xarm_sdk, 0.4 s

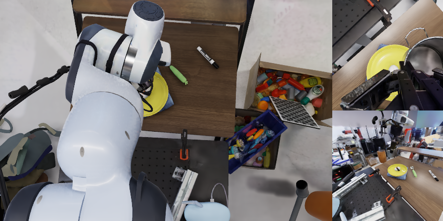R 469 69 220, -25 21 -94, 63 78 0, 5. Camera 209 -75 1169, 20 3 -98, 8 -100 -1
arm.set_servo_cartesian([469.2, 68.5, 220.4, 179.8, -19.1, 140.9])
arm.set_gripper_position(46)

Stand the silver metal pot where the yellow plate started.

arm.set_servo_cartesian([514.6, 137.3, 187.7, 180.2, -20.1, 140.0])
arm.set_gripper_position(3)
